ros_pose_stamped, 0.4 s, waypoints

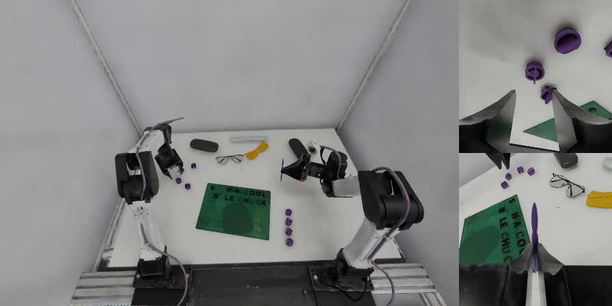R 371 -156 139, 38 92 -6, 87 -37 -32, 6. L 410 333 58, 6 4 -100, 57 -82 0, 45. Camera -115 52 825, 64 3 -76, 1 -100 -3
right_pose: {position: {x: 0.3714, y: -0.1561, z: 0.1385}, orientation: {x: -0.661, y: -0.302, z: -0.501, w: 0.470}}
right_gripper: {position: 0.0064}
left_pose: {position: {x: 0.4097, y: 0.3326, z: 0.0581}, orientation: {x: -0.955, y: -0.296, z: -0.033, w: 0.008}}
left_gripper: {position: 0.0449}

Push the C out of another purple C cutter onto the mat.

right_pose: {position: {x: 0.3713, y: -0.1561, z: 0.1384}, orientation: {x: -0.661, y: -0.302, z: -0.500, w: 0.470}}
right_gripper: {position: 0.0000}
left_pose: {position: {x: 0.4055, y: 0.3277, z: 0.0302}, orientation: {x: -0.957, y: -0.291, z: -0.005, w: -0.003}}
left_gripper: {position: 0.0455}
